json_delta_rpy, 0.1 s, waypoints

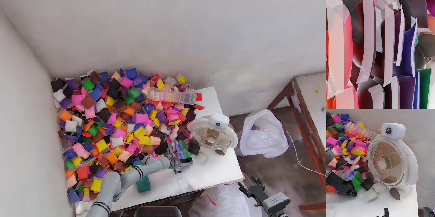R 236 -422 207, 77 30 -56, 37 -93 1, 64. L 380 -198 14, 19 -68 -71, 19 -68 70, 0. Camera 64 -21 1300, 45 -2 -89, -2 -100 1

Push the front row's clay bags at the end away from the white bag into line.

{"left": {"position": {"x": 0.8, "y": -2.0, "z": 1.2}, "rotation": {"roll": -0.1, "pitch": -0.6, "yaw": 0.2}}}
